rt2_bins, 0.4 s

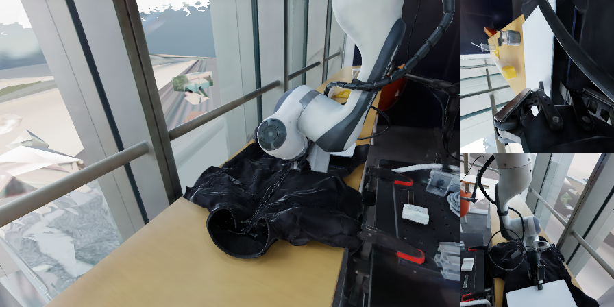R 560 -140 46, 4 -85 -52, -3 52 -85, 36. Camera 347 563 407, 55 -72 -44, -82 -56 -10

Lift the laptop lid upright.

0 128 125 134 127 128 129 149
